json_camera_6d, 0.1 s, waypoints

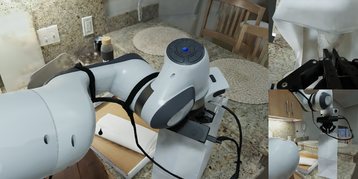R 168 90 748, 22 47 85, -87 -30 39, 9. Camera 867, 0 -78 -62
{"arm": {"position": [0.168, 0.090, 0.748], "rotation": [-0.443, 0.829, -0.341, -0.868, -0.301, 0.394], "gripper": 0.009}}

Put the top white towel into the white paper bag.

{"arm": {"position": [0.169, 0.107, 0.754], "rotation": [-0.438, 0.838, -0.325, -0.871, -0.306, 0.384], "gripper": 0.000}}
